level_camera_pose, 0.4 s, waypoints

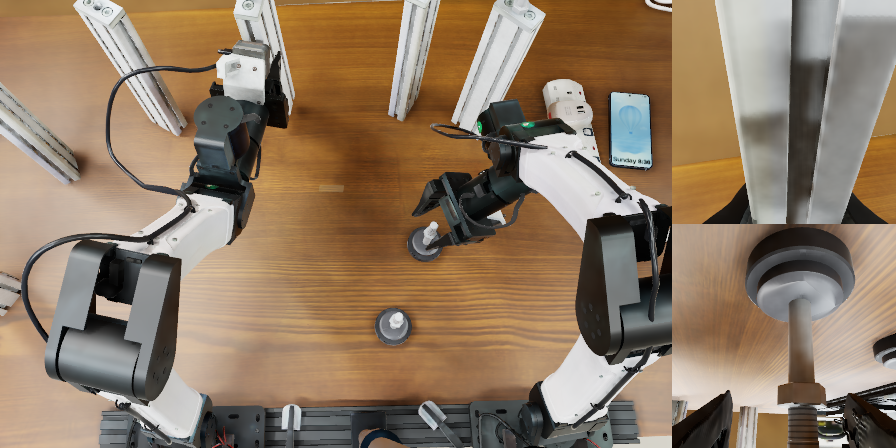R 125 832 261, -62 76 -20, 32 1 -95, 53. L -111 695 476, 20 12 97, 98 -1 -20, 30. Camera 911, -2 95 31, 100 2 0
R531708315438576480532501405053 L472674369520512597598499480030

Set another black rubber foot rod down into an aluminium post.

R531709313438576479531499405052 L472685367520521596598499479014
